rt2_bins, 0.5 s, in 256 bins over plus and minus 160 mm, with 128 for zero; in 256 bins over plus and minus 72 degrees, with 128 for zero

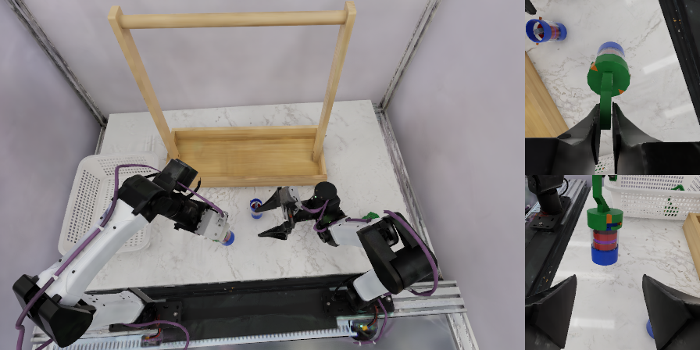R 212 -40 151, -9 100 0, 100 9 4, 69. L 192 105 210, -6 -53 -85, -89 42 -19, 10. Camera -105 -36 965, 50 -2 -87, -6 -100 -1

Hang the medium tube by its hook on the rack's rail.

0 128 128 128 128 128 128 49 126 125 129 119 117 113 255
